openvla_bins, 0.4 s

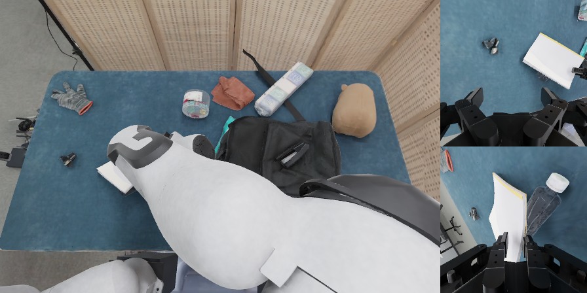R -246 79 745, -65 22 73, 67 61 42, 20. L -600 38 644, 48 29 83, 88 -23 -42, 85. Camera 841, -1 -37 -93

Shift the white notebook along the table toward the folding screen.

100 90 79 128 128 129 0 128 128 128 128 128 128 255
